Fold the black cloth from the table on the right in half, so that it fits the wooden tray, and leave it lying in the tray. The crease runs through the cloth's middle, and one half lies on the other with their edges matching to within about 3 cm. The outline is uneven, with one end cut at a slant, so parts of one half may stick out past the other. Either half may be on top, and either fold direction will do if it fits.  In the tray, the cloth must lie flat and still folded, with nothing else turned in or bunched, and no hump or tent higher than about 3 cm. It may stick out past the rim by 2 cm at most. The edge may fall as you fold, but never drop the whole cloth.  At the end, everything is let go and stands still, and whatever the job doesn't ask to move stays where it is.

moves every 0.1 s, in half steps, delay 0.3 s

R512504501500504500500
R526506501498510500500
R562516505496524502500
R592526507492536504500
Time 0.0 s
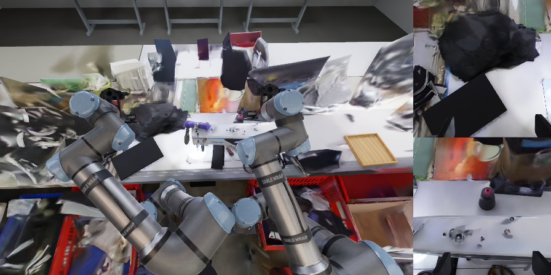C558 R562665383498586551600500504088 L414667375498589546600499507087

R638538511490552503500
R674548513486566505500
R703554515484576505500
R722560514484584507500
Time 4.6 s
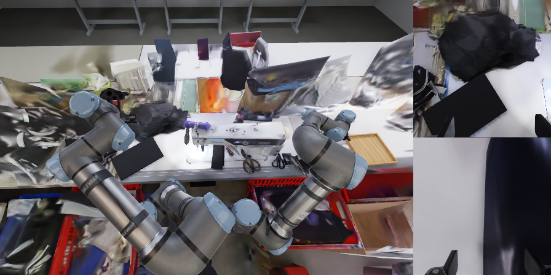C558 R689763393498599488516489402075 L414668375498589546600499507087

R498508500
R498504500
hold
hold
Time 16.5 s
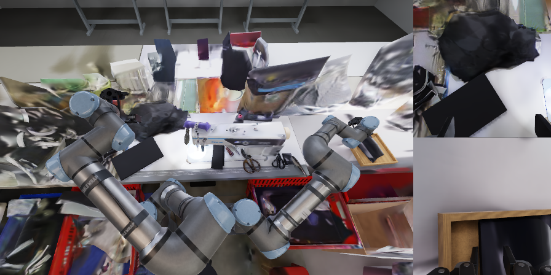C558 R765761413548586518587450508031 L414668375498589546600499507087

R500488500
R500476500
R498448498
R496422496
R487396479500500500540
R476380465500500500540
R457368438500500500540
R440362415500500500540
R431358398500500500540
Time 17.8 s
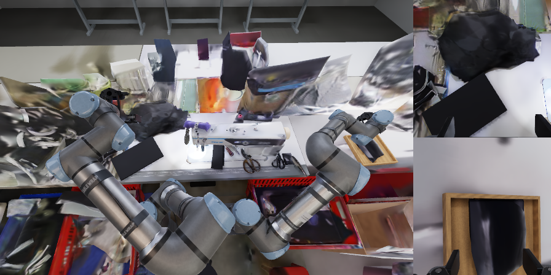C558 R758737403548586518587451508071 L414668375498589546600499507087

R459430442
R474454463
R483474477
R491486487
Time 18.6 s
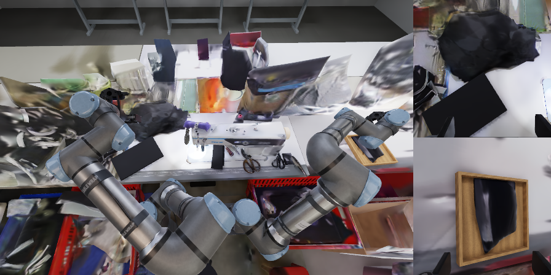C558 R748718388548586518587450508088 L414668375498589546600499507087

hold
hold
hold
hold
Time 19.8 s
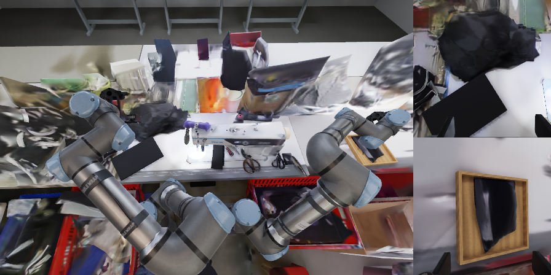C558 R747718388548586518587451508088 L414668375498589546600499507087

done
